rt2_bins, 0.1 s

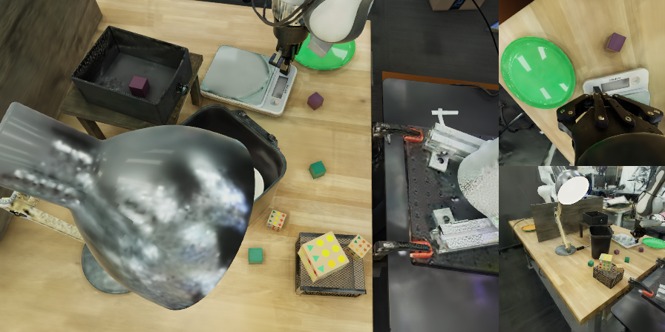R 419 -261 30, -1 -1 -100, 43 90 -2, 0. Camera 439 331 691, 4 -44 -90, -99 -13 2

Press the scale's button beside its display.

0 124 131 138 128 142 134 254
